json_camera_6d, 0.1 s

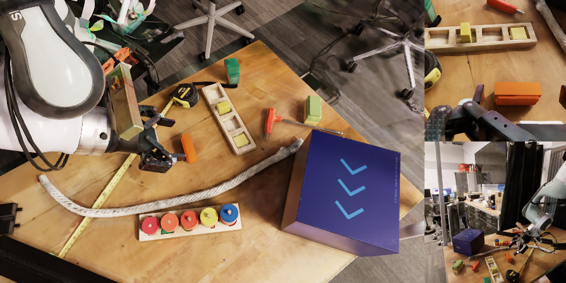R -73 -4 602, 74 7 67, 31 84 -44, 81. Camera 602, 0 -45 -89
{"arm": {"position": [-0.073, -0.004, 0.602], "rotation": [0.594, -0.531, -0.604, 0.310, 0.844, -0.437], "gripper": 0.081}}

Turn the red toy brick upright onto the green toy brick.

{"arm": {"position": [-0.077, 0.005, 0.611], "rotation": [0.612, -0.520, -0.596, 0.302, 0.850, -0.431], "gripper": 0.081}}
